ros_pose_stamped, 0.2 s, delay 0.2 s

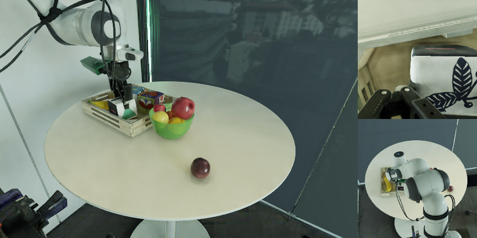R 598 136 68, 1 0 -100, 27 96 0, 69. Camera 156 -412 387, 73 48 -49, 56 -83 3
pose: {position: {x: 0.5980, y: 0.1362, z: 0.0684}, orientation: {x: 0.139, y: 0.990, z: 0.000, w: 0.004}}
gripper: {position: 0.0686}

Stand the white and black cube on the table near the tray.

pose: {position: {x: 0.5541, y: 0.1180, z: 0.1448}, orientation: {x: 0.091, y: 0.996, z: 0.000, w: -0.002}}
gripper: {position: 0.0283}
